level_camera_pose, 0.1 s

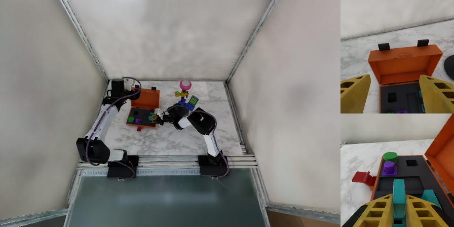R -116 896 474, -95 26 15, 16 0 99, 14. L -229 695 573, 20 58 79, 97 0 -25, 64. Camera 969, 2 87 50, 100 -2 0
R471724368405526515516500599014 L443674393520558579597500475064

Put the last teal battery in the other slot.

R471729368405528515516501599000
